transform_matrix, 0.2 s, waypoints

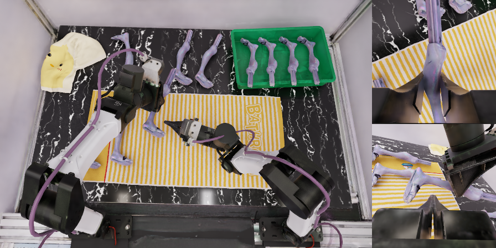R 317 95 130, 31 95 4, 90 -30 32, 0. L 406 129 115, 57 -43 -70, -42 -88 19, 27. Camera 63 40 911, 31 0 -95, 1 -100 1
right matrix: -0.321 0.897 0.305 0.317 0.063 -0.301 0.951 0.095 0.945 0.325 0.040 0.130; gripper: 0.000
left matrix: 0.699 -0.425 0.575 0.406 -0.185 -0.884 -0.429 0.129 0.691 0.194 -0.697 0.115; gripper: 0.027

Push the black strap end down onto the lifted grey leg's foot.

right matrix: -0.315 0.896 0.312 0.314 0.073 -0.305 0.950 0.083 0.946 0.322 0.031 0.130
left matrix: 0.699 -0.403 0.590 0.396 -0.178 -0.898 -0.402 0.137 0.692 0.176 -0.700 0.110; gripper: 0.000
